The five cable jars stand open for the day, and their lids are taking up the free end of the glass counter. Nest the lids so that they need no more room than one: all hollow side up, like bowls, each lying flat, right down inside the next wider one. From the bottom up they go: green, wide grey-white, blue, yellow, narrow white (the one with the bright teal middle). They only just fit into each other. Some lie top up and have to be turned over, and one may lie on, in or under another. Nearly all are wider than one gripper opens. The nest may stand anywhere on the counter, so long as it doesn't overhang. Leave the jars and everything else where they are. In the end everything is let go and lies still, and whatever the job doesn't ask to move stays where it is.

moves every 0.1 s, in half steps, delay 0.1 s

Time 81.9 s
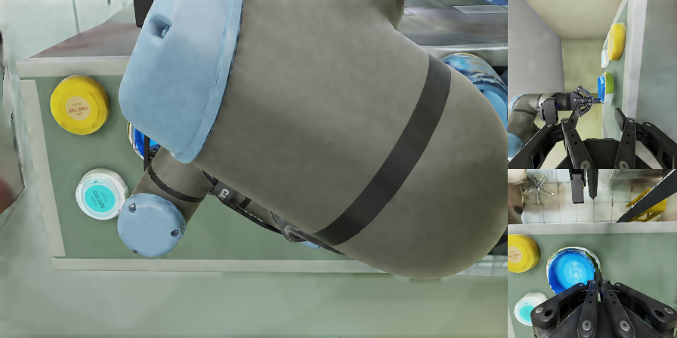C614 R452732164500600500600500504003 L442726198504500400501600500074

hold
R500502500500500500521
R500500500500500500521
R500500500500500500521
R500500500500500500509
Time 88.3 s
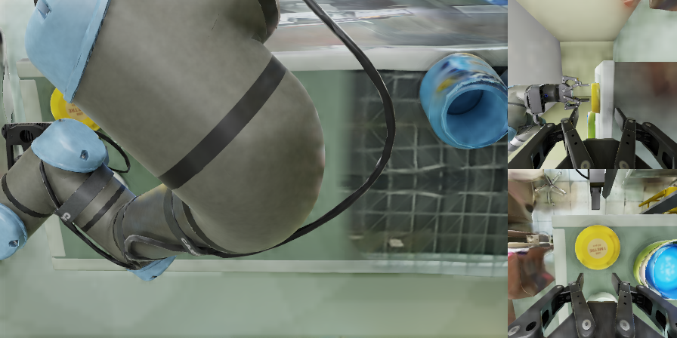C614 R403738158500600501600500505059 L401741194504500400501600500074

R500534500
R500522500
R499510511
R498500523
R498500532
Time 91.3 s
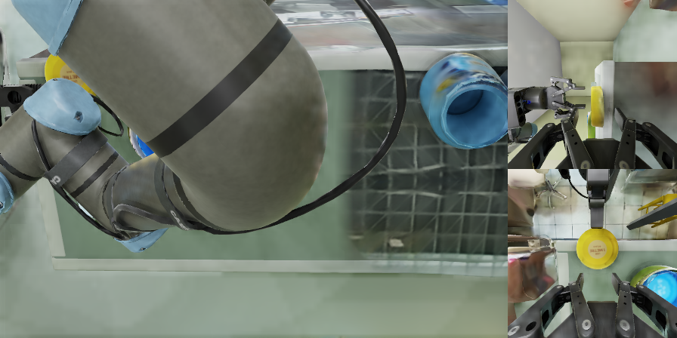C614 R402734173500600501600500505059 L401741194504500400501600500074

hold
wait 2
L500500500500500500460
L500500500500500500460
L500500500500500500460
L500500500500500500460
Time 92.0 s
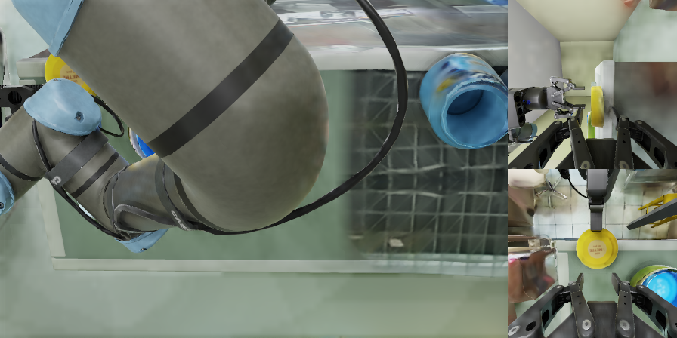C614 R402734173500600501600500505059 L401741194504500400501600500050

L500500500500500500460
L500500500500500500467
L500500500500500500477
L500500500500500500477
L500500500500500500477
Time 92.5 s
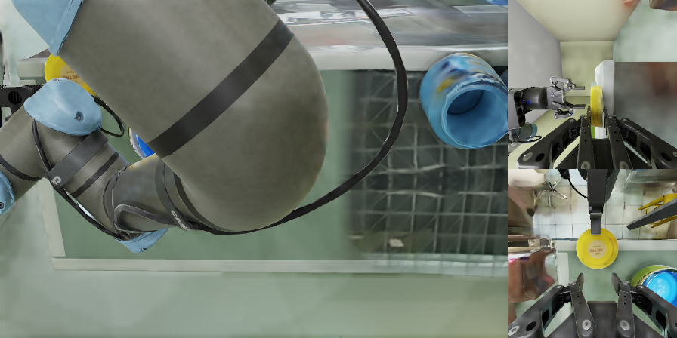C614 R402734173500600501600500505059 L401741194504500400501600500023

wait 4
R500490491500500500466 L501492498
R499482484500500500466 L501484498
R499474478500500500469 L502476496
R499474478500500500484 L501474494
R501474478 L501474494
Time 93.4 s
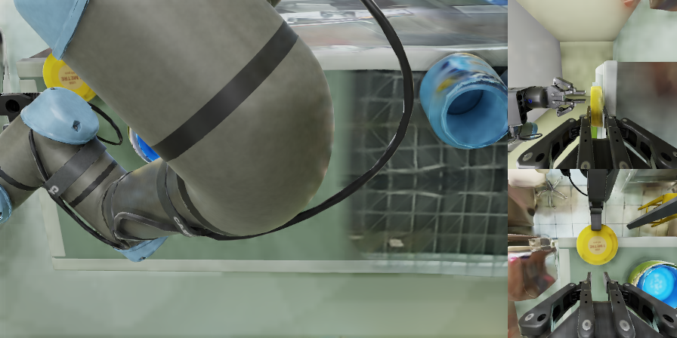C614 R402731170500600501600500505026 L401738194504501400501600501023

R500478480 L500478496
R500480482 L501474489
R500480482 L501472483
R500478480 L501468478
R500476480 L503468479
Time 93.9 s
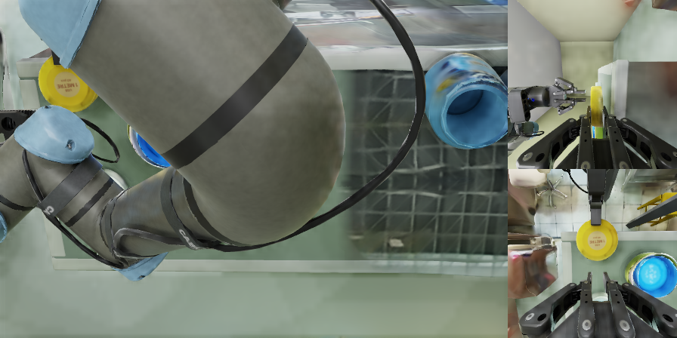C614 R402726166500600501600500505026 L401734192504501400501600501023

R500476480 L503468479
R500478480 L503468479
R500478480 L501468478
R500480480 L500470480
R499486488 L501480487497500545490
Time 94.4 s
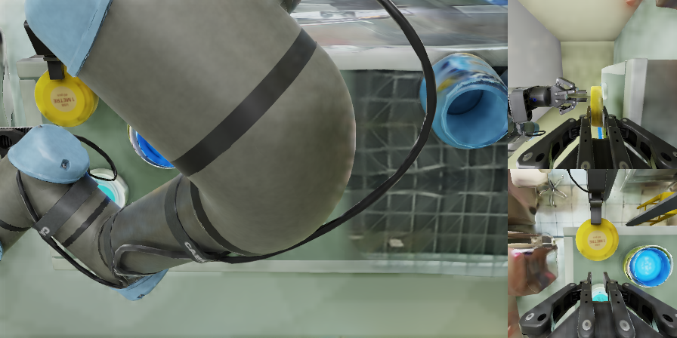C614 R403721161500600501600500505026 L401728188504501400501600501023

R500494496 L503490495495500590490
L503496499494500625490
L501496498494500625490
L501494498495498624490
L501494498495498624490
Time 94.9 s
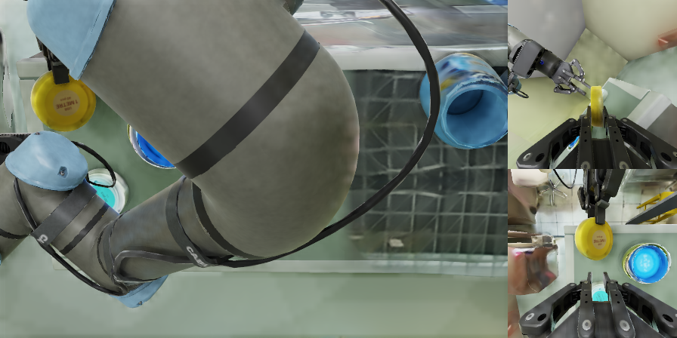C614 R403720160500600501600500505026 L401726187504500400434575498023

L501494498494500625490
L501496498494500625490
L501496498494500625490
L501496498495500624490
L501494498495500624490
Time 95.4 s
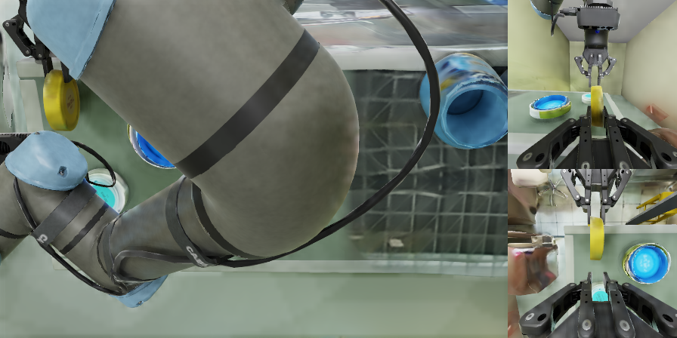C614 R403720160500600501600500505026 L401726187504500400403476496023

L501494498494500625490
L501496498494500625490
L501496498494500625490
L503498499495500624490
L502498501495500624490
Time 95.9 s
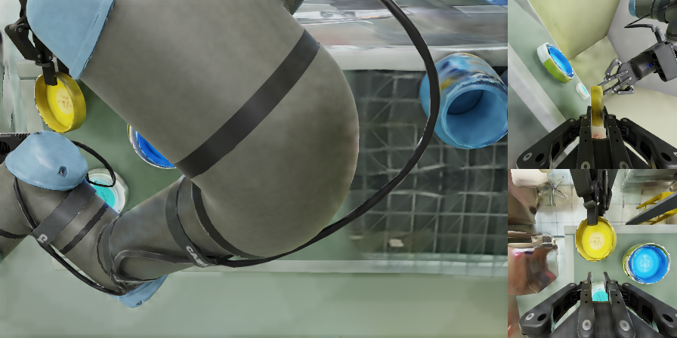C614 R403720160500600501600500505026 L401726186504500400457410498023

L502498501496500580490
L502500501497500534490
hold
hold
hold
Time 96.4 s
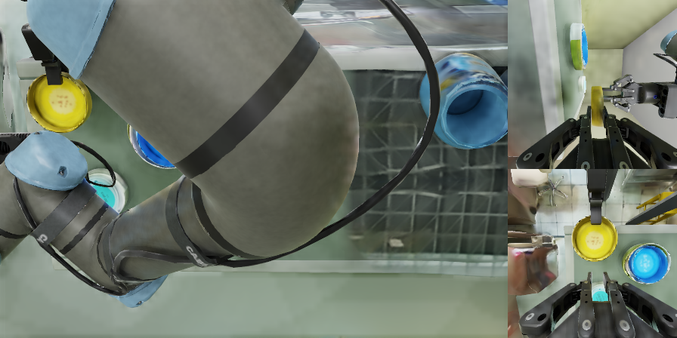C614 R403720160500600501600500505026 L401726187504500400499400500023

hold
R511496523
R539488576
R567480625
R568480618
R538488564
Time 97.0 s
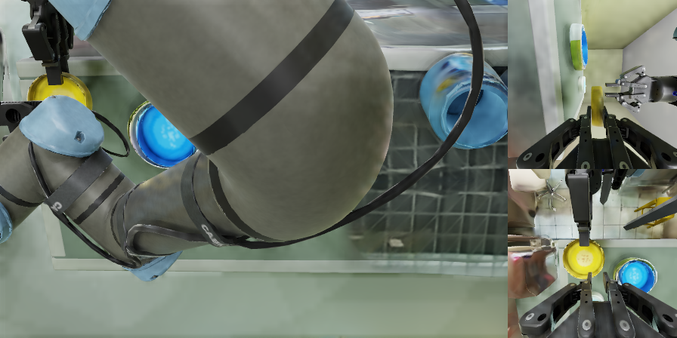C614 R412718178500600501600500505026 L401726187504500400499400500023

R510496516
hold
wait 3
R496512498
R492522498
R489528499
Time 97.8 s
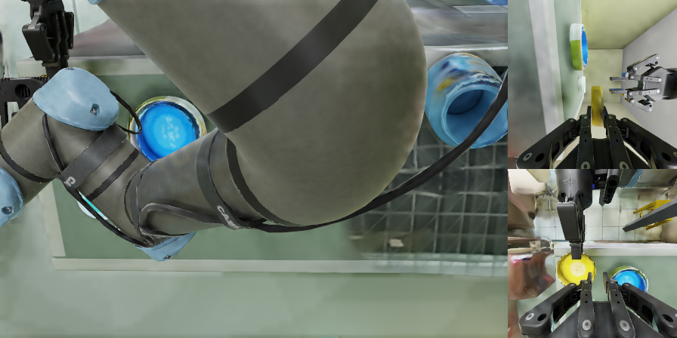C614 R413718180500600501600500505026 L401726187504500400499400500023

R493528501
R497528501
R500528500
R502522501
R502512501500500500474
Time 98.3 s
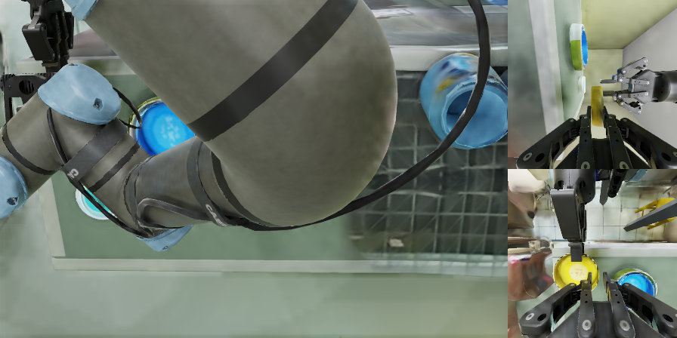C614 R412724179500600500600500505026 L401726187504500400499400500023

R501504503500500500474
R501502503500500500476
R502502501500500500492
R501502503500500500495
R501502503500500500495
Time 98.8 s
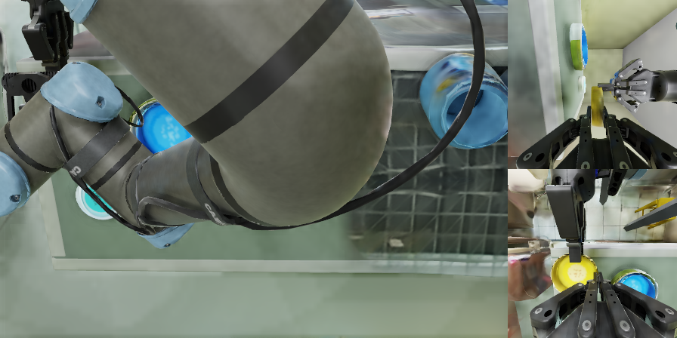C614 R412725179500600500600500505005 L401726187504500400499400500023

R499500502500500500495
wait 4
L501498498500500500527
L501498498500500500527
L500498500500500500527
L498498499500500500519
L498498499500500500506
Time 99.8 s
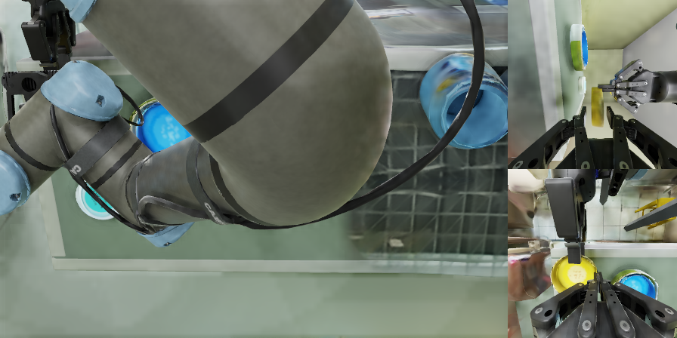C614 R412725179500600500600500505004 L402726187504500400499400500047

hold
hold
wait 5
R500498500 L498500508500500500524
L499500515500500500524
R500496500 L499500522500500500524
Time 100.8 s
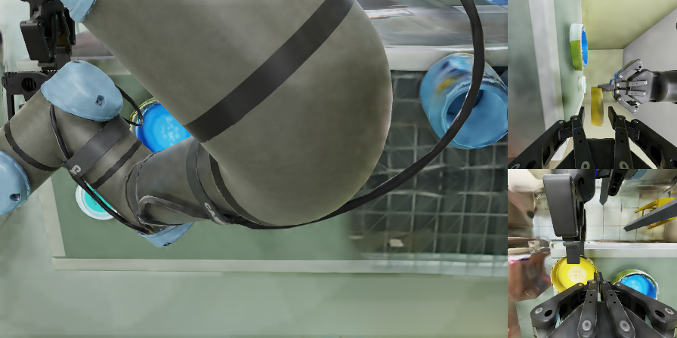C614 R412725180500600500600500505004 L401726188504500400499400500063

R500494500 L500500518500500500512
R500494500 L499500517
R500494500 L499500515
R500494500 L500500513
R500494500 L501500512
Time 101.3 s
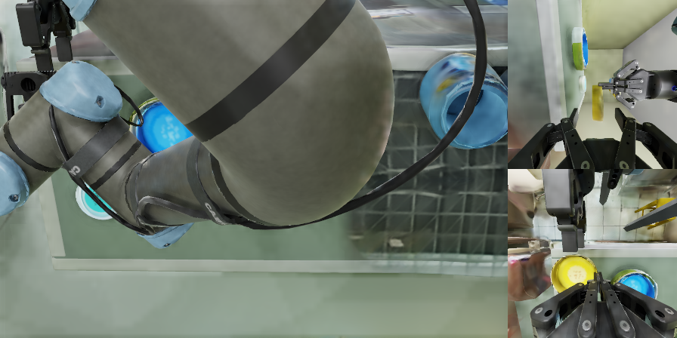C614 R412724180500600500600500505004 L401726191504500400499400500074

R500496500 L501500512
R500496500 L501500512
R500496500 L500500509
R500496500 L500498509
L500498509
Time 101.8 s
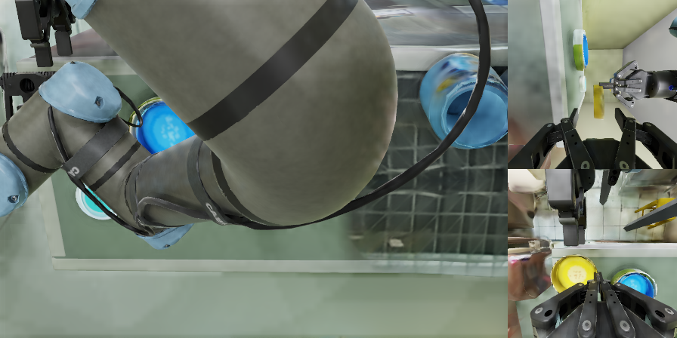C614 R412723180500600500600500505004 L401726193504500400499400500074

R500498500 L501500507
L499500506
L499500506
R500498500 L501502507
L501500507
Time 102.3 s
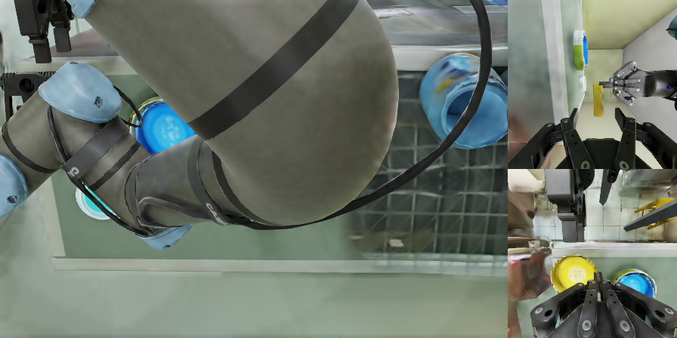C614 R412723180500600500600500505004 L401726195504500400499400500074

R500498500 L501500507
R500498500 L501502507
L502500505
L501500507
L501502507
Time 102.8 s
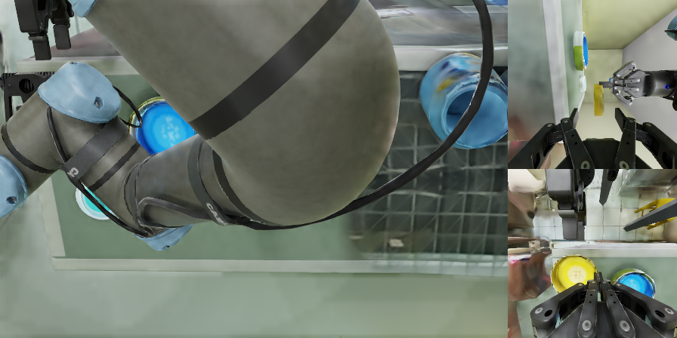C614 R412723180500600500600500505004 L401725196504500400499400500074

L500500504
hold
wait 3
R517502488497500501496
R557506463488502501496
R616508433478502501496
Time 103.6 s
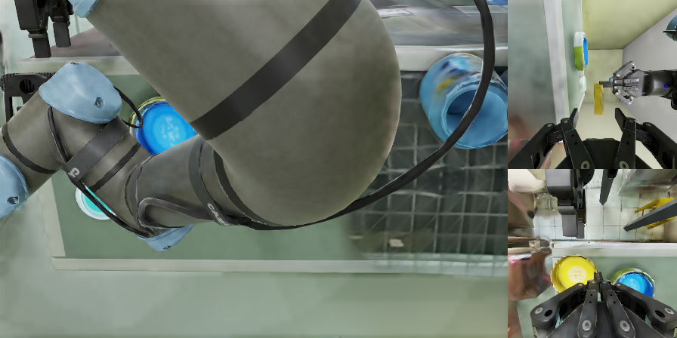C614 R413723178499600499600501505004 L401725196504500400499400500074

R661506421470502499496
R680500428466500497496
R664494447470498497496
R616492470479498497496
R556494489490498498496
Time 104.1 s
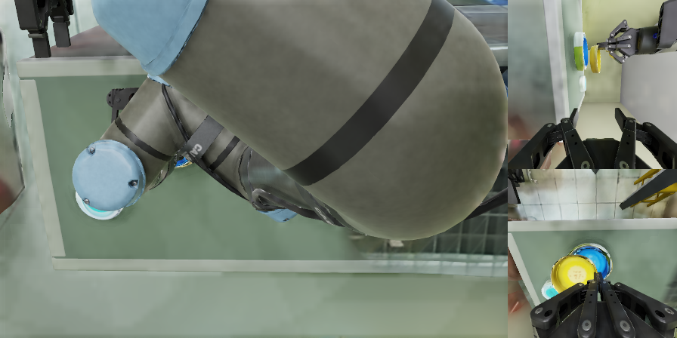C614 R447723164501597477600500504004 L401725196504500400499400500074

R514500498
hold
hold
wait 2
R502512501
R502520501
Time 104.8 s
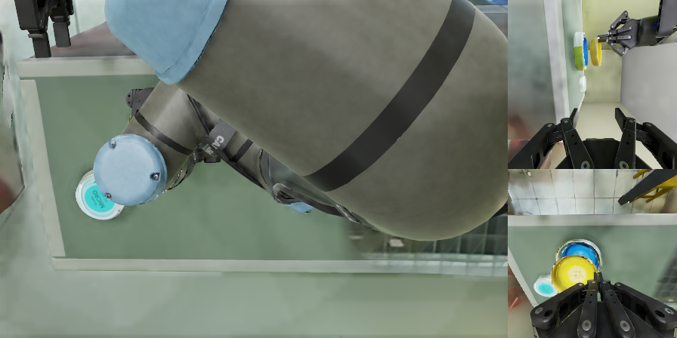C614 R451723163502597474600500505004 L401725196504500400499400500074

R502528501
R501530503
R501524507
R500516513
R500506518
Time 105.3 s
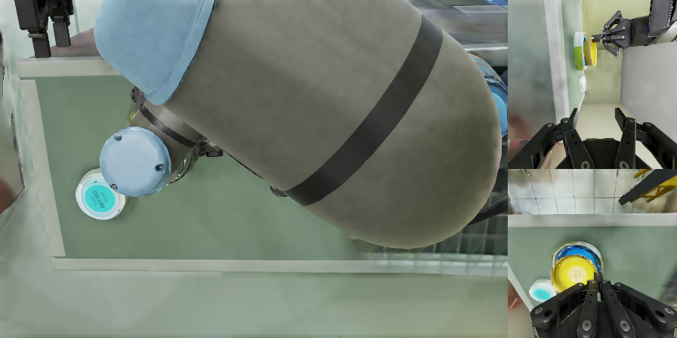C614 R451728164502597474600500505004 L401725196504500400499400500074

R500502520
R501504512515500501496
R500508500530500503496
R500512491542500504496
R500512491540500503496
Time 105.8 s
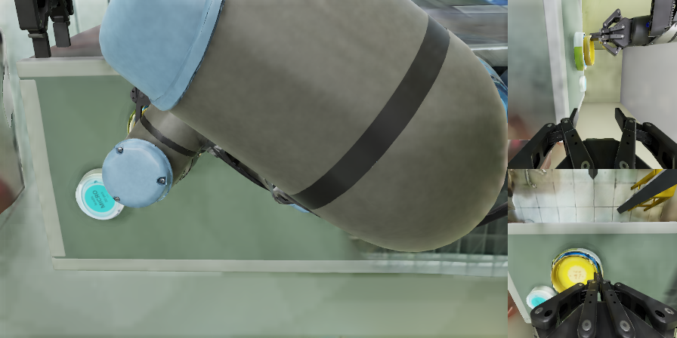C614 R451729166501599486600500505004 L401725196504500400499400500074

R501508494526500501496
R501508498512500499496
R502508501
R502506501
hold
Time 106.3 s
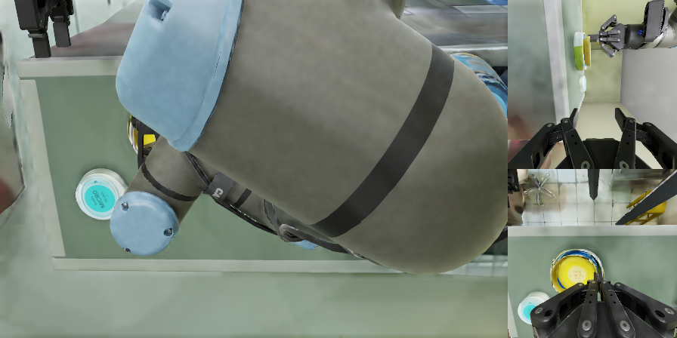C614 R451731165500600500600500505004 L401725196504500400499400500074

R500500500500500500520
R500500500500500500520
R500500500500500500520
R500500500500500500508
hold
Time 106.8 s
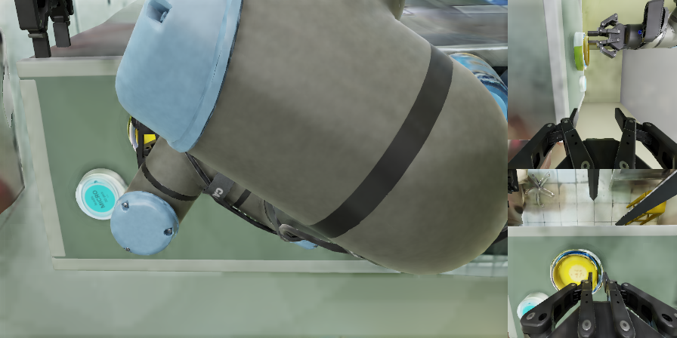C614 R451731165500600500600500505024 L401725196504500400499400500074

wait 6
R500488500
R500476500
R500466500
R501464498
R501476498
R499488497
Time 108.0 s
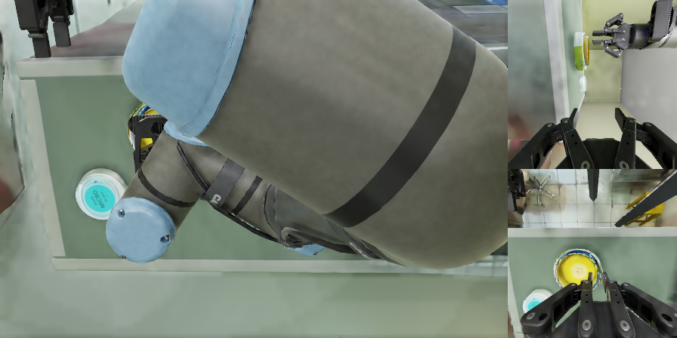C614 R451726165500600500600500505024 L401725196504500400499400500074

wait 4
R496500494
R482500476
R460500453
R439502427
R424504411
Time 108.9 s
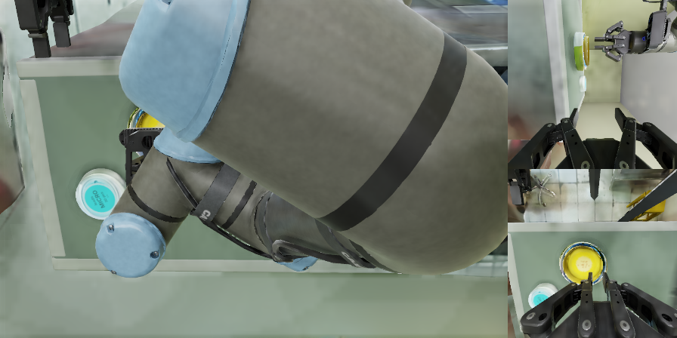C614 R445725158500600500600500505024 L401725196504500400499400500074

R413506399
R405506396
R404506395
R405506400
R408508408
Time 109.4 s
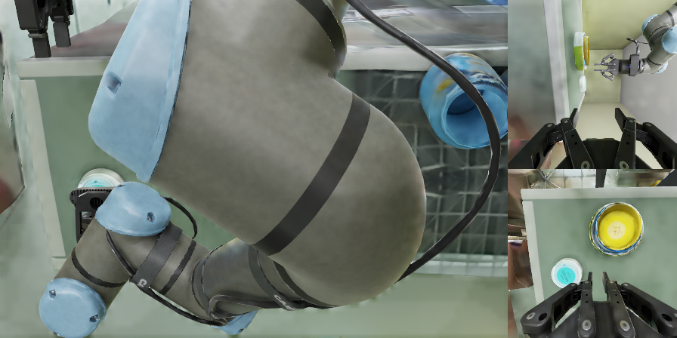C614 R427726137500600500600500505024 L401725196504500400499400500074

R416508421
R427508435
R442506449
R455506464
R473506478
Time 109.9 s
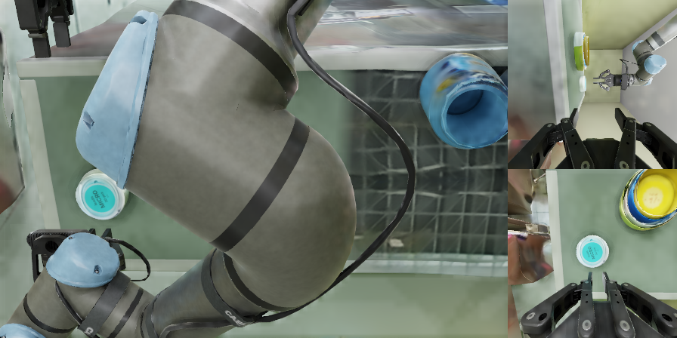C614 R409727120500600500600500505024 L401725196504500400499400500074

R488504492
hold
hold
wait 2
L507530494
L518588484
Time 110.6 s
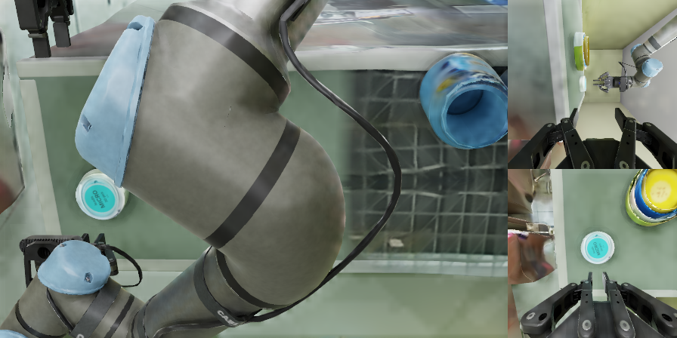C614 R407727118500600500600500505024 L401726196504500400499400500074

L524610482
L517574488
L505522498
hold
hold
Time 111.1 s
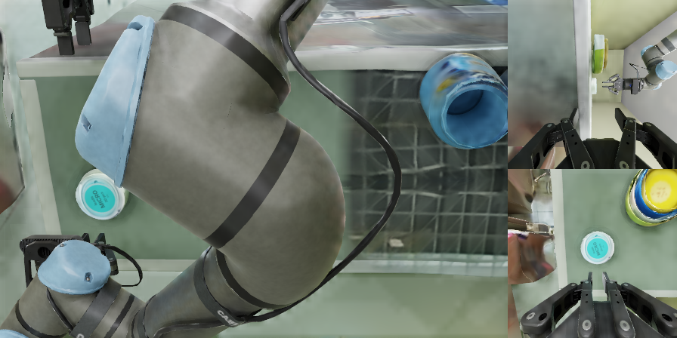C614 R407727119500600500600500505024 L404740194504500400499400500074

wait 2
R500512500500502500534
R500524500500502500534
R500534500500500500532
R502536501500500500520
R502536501500500500508
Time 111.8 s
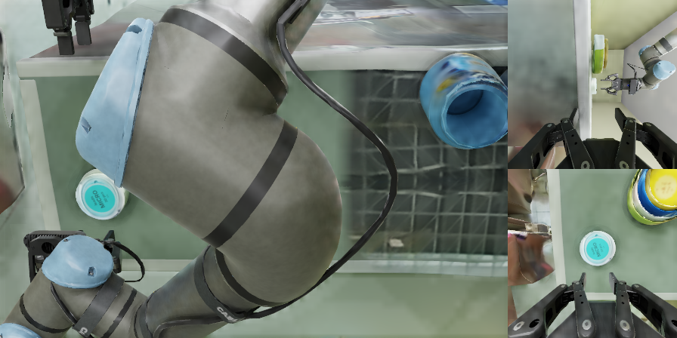C614 R407731119500600500600500504054 L404740194504500400499400500074

R502530501
R500528500
R500530500
R501534498
R499534497
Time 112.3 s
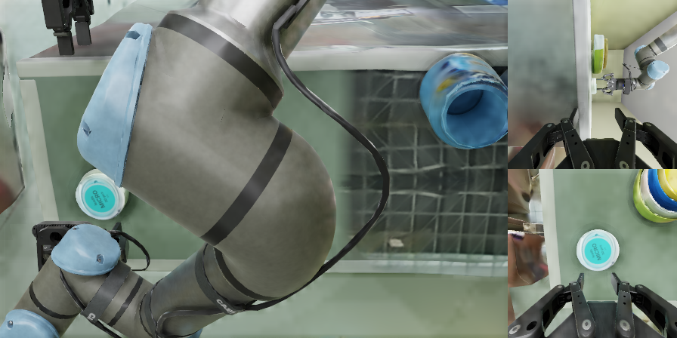C614 R408739119501600501600499504058 L404740194504500400499400500074

R499528497
R498516510
R499504522
R498500532
R495492529
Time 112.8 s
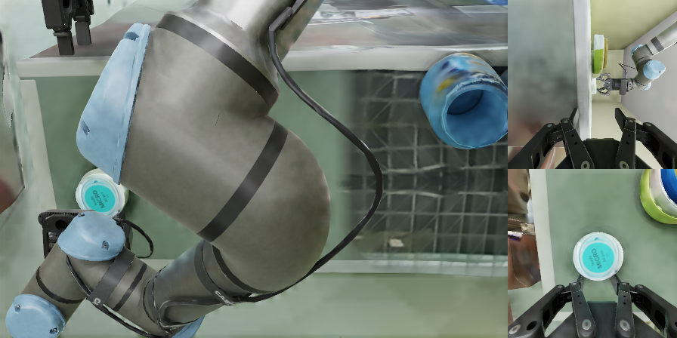C614 R408743122501600501600499504058 L404740194504500400499400500074

R496494531
R496494531
R496494531
R494494526
R496494527
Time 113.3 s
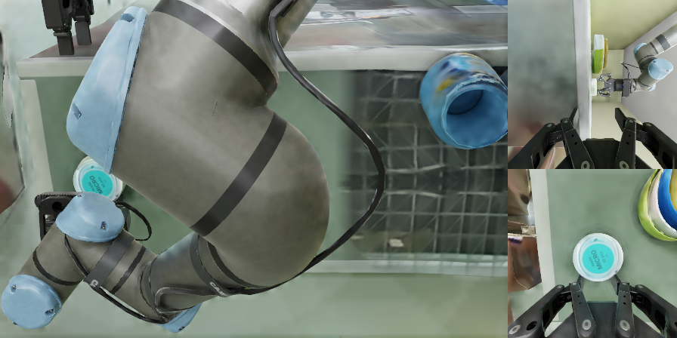C614 R407743130501600501600499504058 L404740194504500400499400500074

R496494527
R497492530
R495492529
R496494531
R496494531
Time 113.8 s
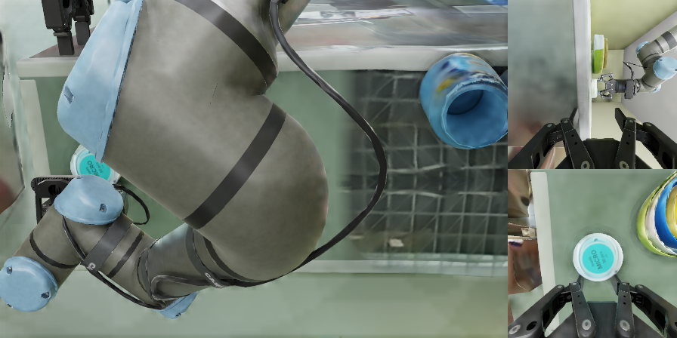C614 R407743137501600501600499504058 L404740194504500400499400500074

R496494531
R496494527
R496494527
R496494527
R495494529
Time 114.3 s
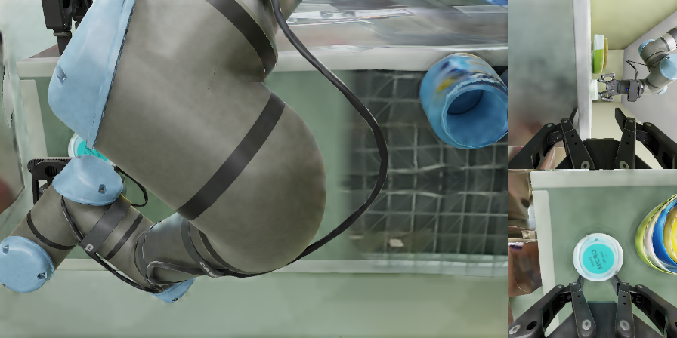C614 R407743143501600501600499504058 L404740194504500400499400500074

R494494531
R496494531
R496494531
R496494531
R496494527
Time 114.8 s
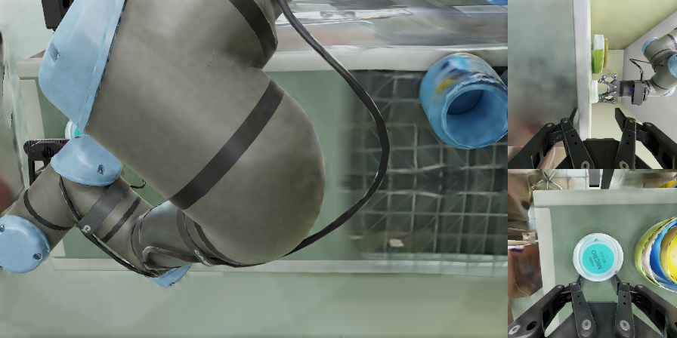C614 R407743151501600501600499504058 L404740194504500400499400500074

R496494527
R496494527
R494494531
R494494531
R496496531
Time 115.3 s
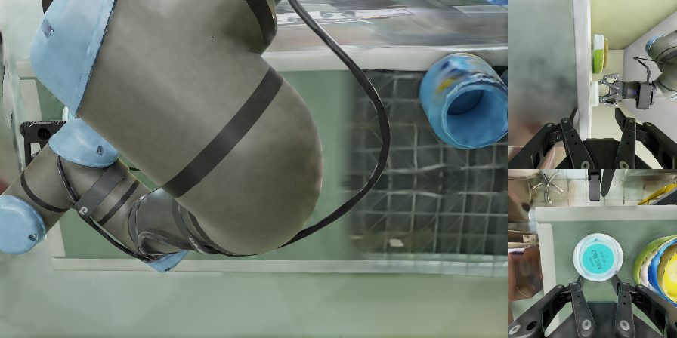C614 R406743158501600501600499504058 L404740194504500400499400500074

R496496531
R496494531
R496494527
R496494527
R496494527
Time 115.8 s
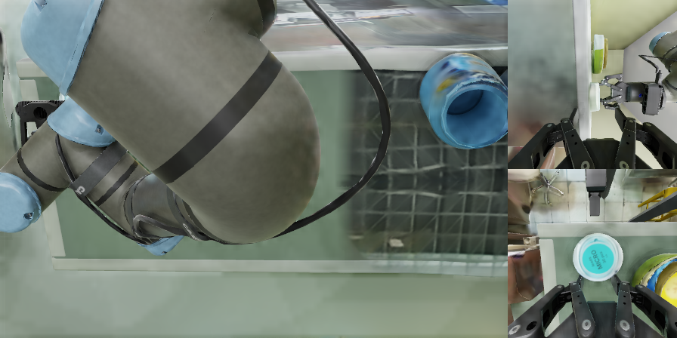C614 R406743166501600501600499504058 L404740194504500400499400500074

R494494531
R494494531
R494496531
R496494531
R496494531
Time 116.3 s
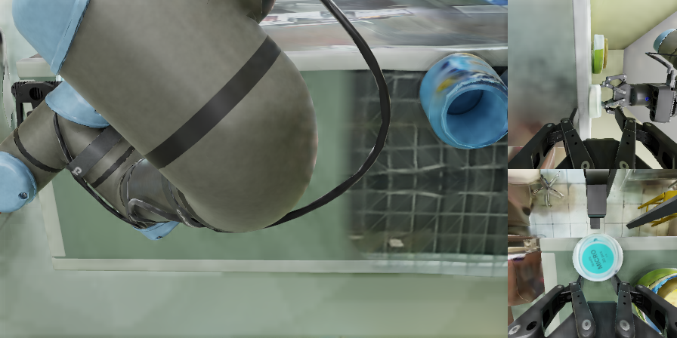C614 R406743172501600501600499504058 L404740194504500400499400500074

R496494527
R497492507
R498488490
R498488486
R498478490
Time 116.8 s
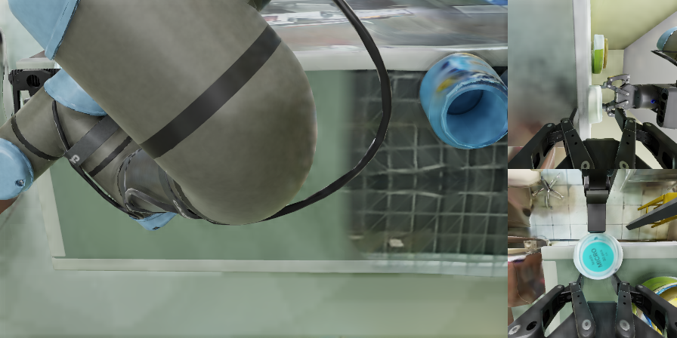C614 R405743176501600501600499504058 L404740194504500400499400500074

R498470495
R498460495
R498462495
R498462495
R498462495
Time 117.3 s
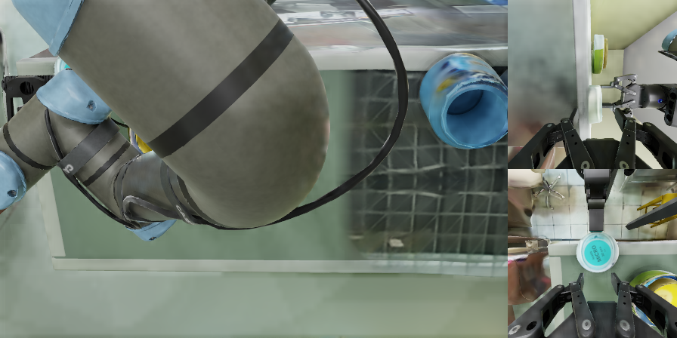C614 R405737175501600501600499504058 L404740194504500400499400500074

R498472495
R498484495
R497494496
R497496496
R497496496
R499496497
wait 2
